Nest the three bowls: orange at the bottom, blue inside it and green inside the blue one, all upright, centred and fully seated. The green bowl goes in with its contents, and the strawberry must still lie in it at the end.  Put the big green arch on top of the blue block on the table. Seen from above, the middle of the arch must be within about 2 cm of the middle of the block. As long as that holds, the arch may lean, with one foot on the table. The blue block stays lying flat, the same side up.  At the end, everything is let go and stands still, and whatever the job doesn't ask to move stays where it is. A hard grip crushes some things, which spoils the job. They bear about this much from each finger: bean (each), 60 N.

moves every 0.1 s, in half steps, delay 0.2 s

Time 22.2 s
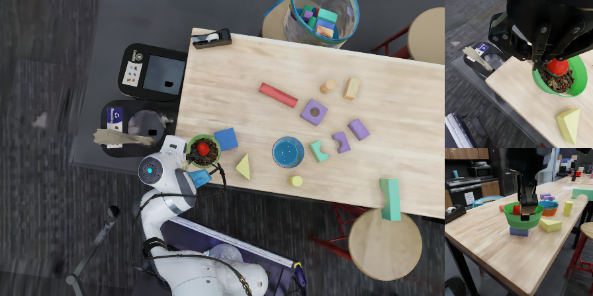C585 R471816262520597512416523451002e498709150

R650496526503536498498
R672496529502546496498
R682494529504556495498
R683496528503564493498
R680496530501568494498
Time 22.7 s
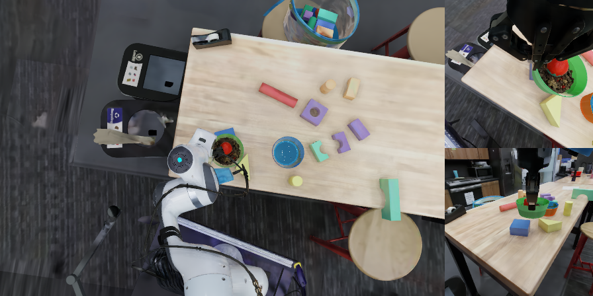C585 R492816265520598507408521468002e498709151

R677496537500570493498
R674504542498564494498
R670514544498556494498
R648526540497544495498
R627536538495534493498
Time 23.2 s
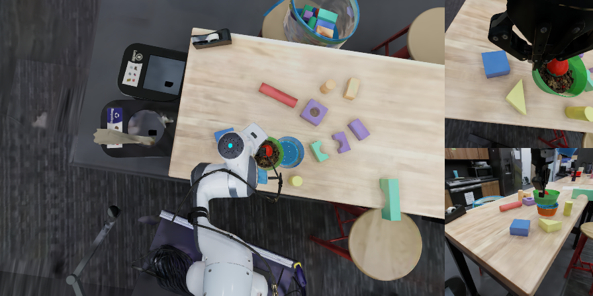C585 R529816269521598499403521510002e499708158

R589534536498520494498
R563530534500512493498
R537520532501506492498
R524510527503504493498
R516504523503504493498
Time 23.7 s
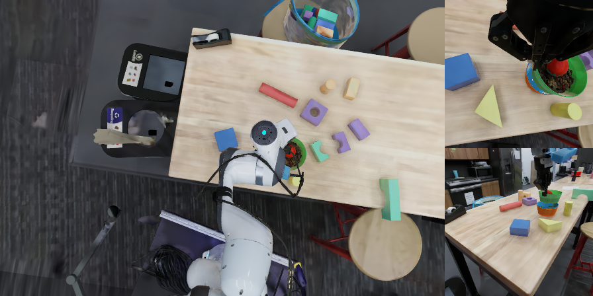C585 R544820271520598494405521521002e503708168

R517500520503504493498
R515502518503504493498
R515502518503504493498
R513504515503502493498
R508504511
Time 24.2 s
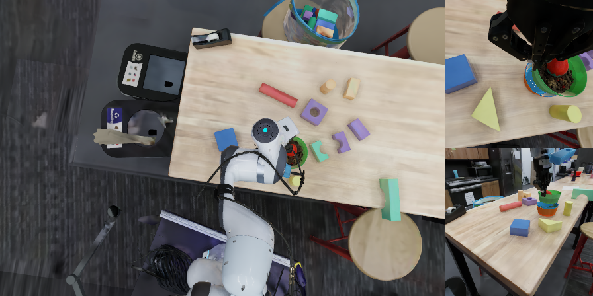C585 R545821272521597494405522522002e503708170

R505504507
hold
hold
hold
hold
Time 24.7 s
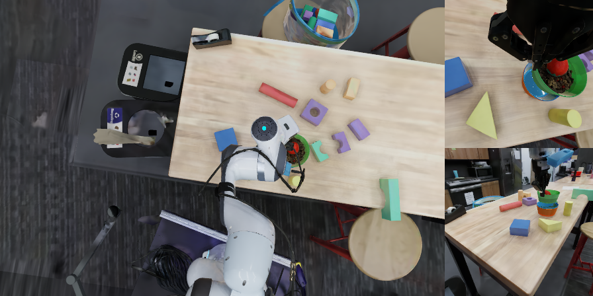C585 R547822274524597494406524523002e504708172

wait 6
R499518498
R498536497
R498560497
R497580495
R497574495
R497560495
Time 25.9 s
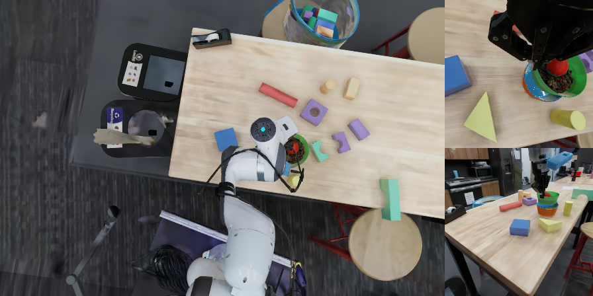C585 R547825274524597495406525523002e504708174

R498538497
R499522498
R499512498501502502524
R498510497501502502524
R498508497500500500523
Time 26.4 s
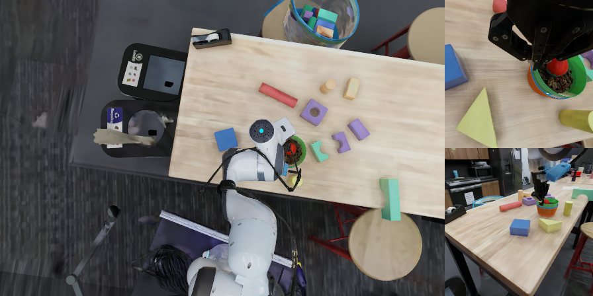C585 R547833274524597494406525523002e506709178

R497510495498500501514
R497510495
R497508495
R498506497
hold
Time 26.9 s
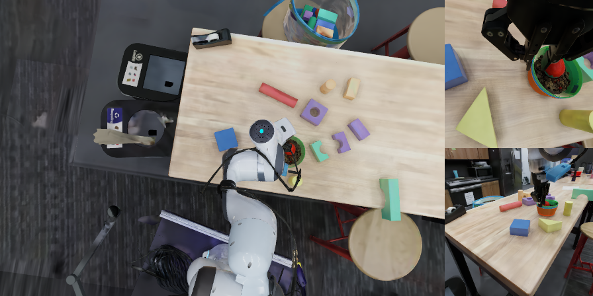C585 R547834274524597494406524523026e506709178

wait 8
R500484500
R500468500
R518442490
R533418481500498503500
R573418458499496506500
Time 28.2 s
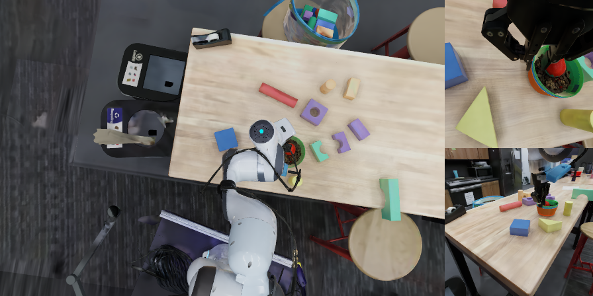C585 R547834274524597495406524523026e506709178

R605426441499492508500
R632450424498488511509
R645472418498486514509
R645486418497484517512
R645492425499482516500
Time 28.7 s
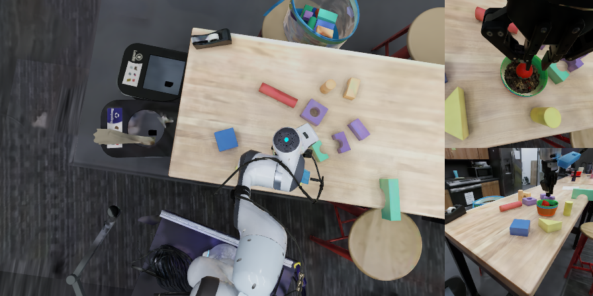C585 R564823267522597497405523522032e506708171

R648492435500478517510
R652496442502478516506
R657500446502478516511
R661502448502478516506
R662502449499478516510
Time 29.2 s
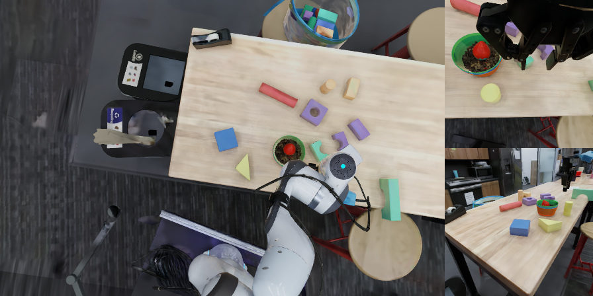C585 R595821249513599498402513514046e512709171

R664502448499478516500
R663502447497480517508
R663502447497480517500
R661504451498482514506
R658508453498482514500
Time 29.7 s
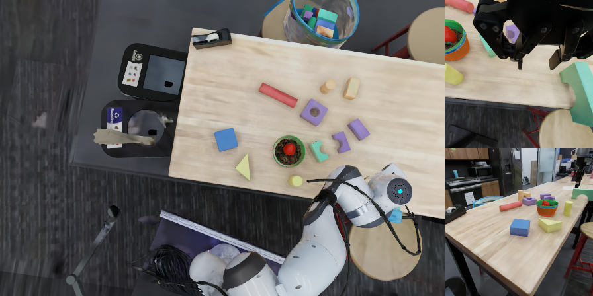C585 R622822237507600501400507506058e523712179

R636512463498484511500
R620516472498486511500
R586514486499488508500
R562510498500490507500
R535502507502492506500
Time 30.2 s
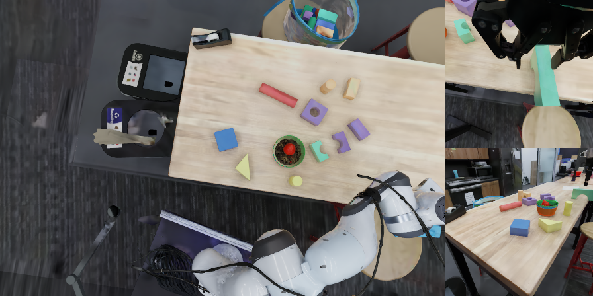C585 R649824225502600500400502501062e538720189

R516496513502492506500
R506492513502492506500
R501490512502492506500
R500490510503492505500
R499492508503492505500
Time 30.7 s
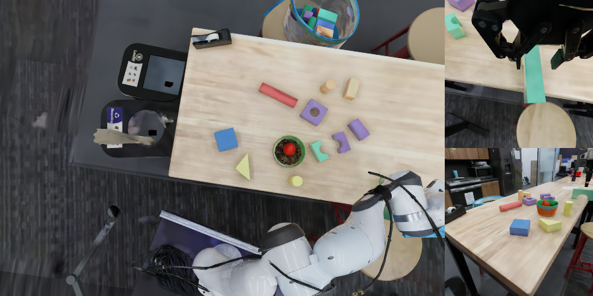C585 R654826225502600499400502500062e543724192

R499494506502494503500
R500498503
hold
hold
hold
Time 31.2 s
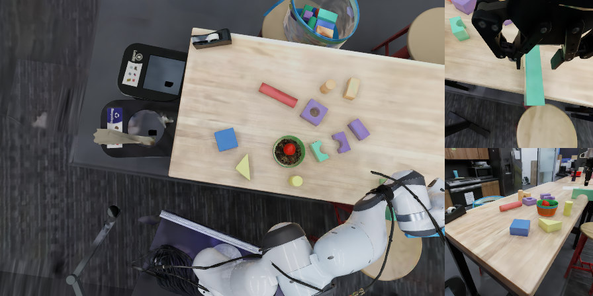C585 R654824226500600500400500497062e543725192

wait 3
R500518500
R501536502
R501562502
R504580502
R506574501
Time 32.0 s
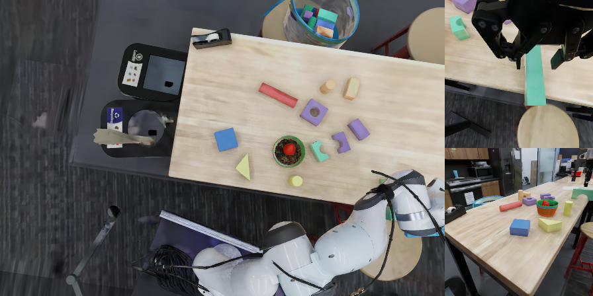C585 R653828226499600500400499497062e544726193

R504560502
R502536503
R501518504
R501508504502498496460
R501504504503498498460
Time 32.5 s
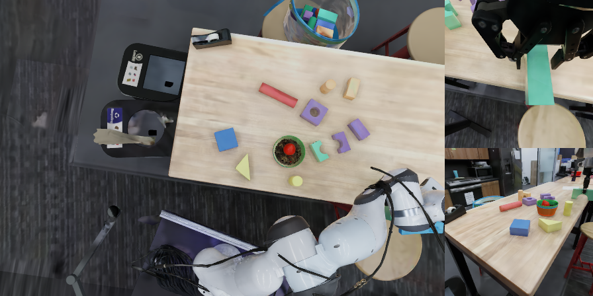C585 R654838226498600498400498497062e547729196

R501504504503500498460
R501502504502500496460
R501502504502500496460
R501502504502500496465
R497502502502500496465
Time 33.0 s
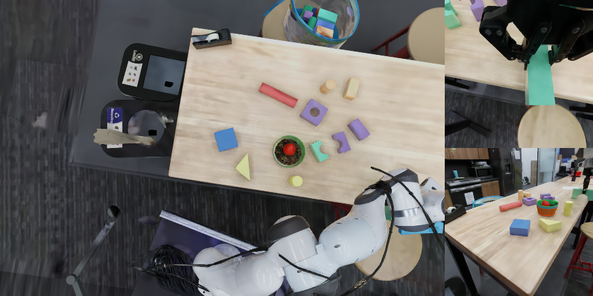C585 R654838226498600499400498497035e547729196

R494502499502500499465
R493502497
R493502497
R493502497
R493502497
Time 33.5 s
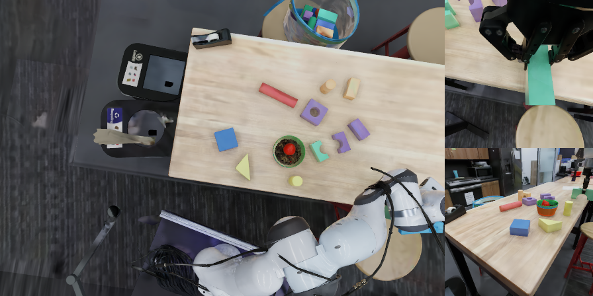C585 R655838226500600500400500497035e547729195

R492488499
R490472500
R482432503
R475392506
R450364513498506501490
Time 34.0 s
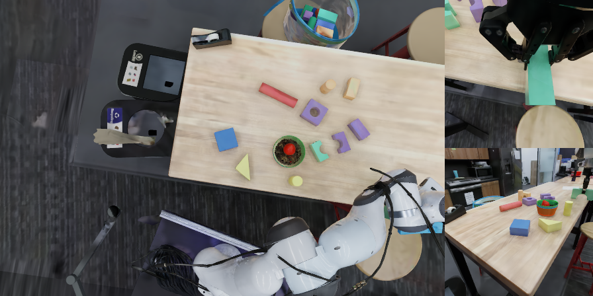C585 R654837227500600501400500497035e546728195

R426354520497510502490
R389378529496516501490
R359410536494518502490
R337448539494522502490
R323472541495522503490
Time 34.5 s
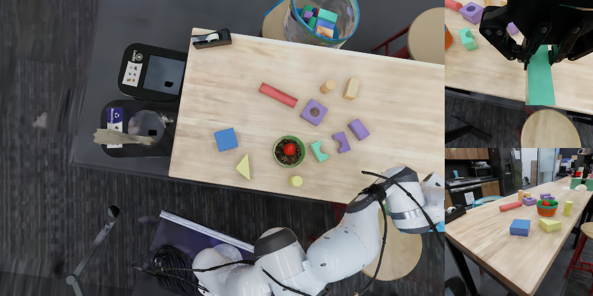C585 R645818232501600502400501498035e536720189

R322484539497524502490
R326488541497526500490
R332486540498528497490
R336486542499528496490
R339484542499528496490
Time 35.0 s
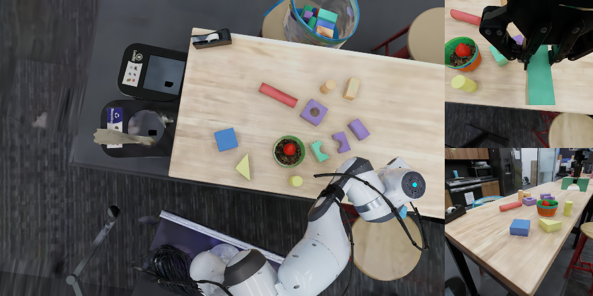C585 R613814244498600500400498509035e520711178

R342484543499530496490
R345484543499530496490
R347484544499530496490
R349486545499530496490
R352486547499528496490
